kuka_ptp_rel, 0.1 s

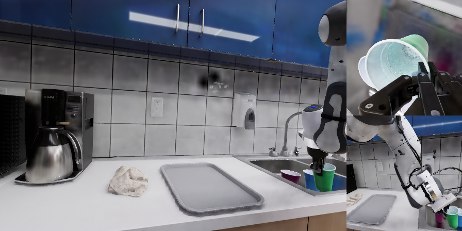R joints -27 34 -18 -118 -51 174 -11, 496 -452 45, 16 -47 -87, -28 82 -50, 9. Camera -61 439 311, 96 -28 -4, -27 -96 5

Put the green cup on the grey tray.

PTP_REL {A1 1.15, A2 -2.11, A3 -0.26, A4 -1.98, A5 -0.36, A6 -0.71, A7 0.70}
GRIP(9.3)
